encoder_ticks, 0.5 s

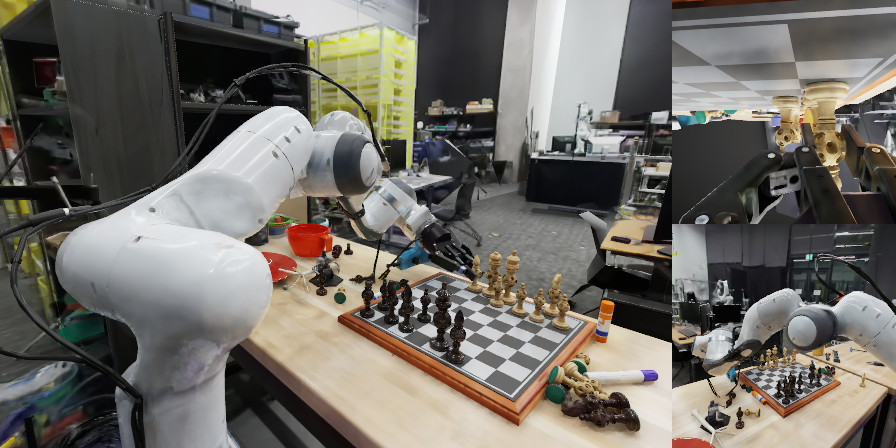R joints 21 58 -2 -61 -55 83 128, 695 3 63, -10 -91 -41, 99 -11 1, 26. Camera -99 -388 398, 64 72 -25, 75 -66 0
2283,2708,2027,1359,1420,2987,3505,26

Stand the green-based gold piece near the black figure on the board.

2283,2708,2027,1358,1417,2987,3507,42
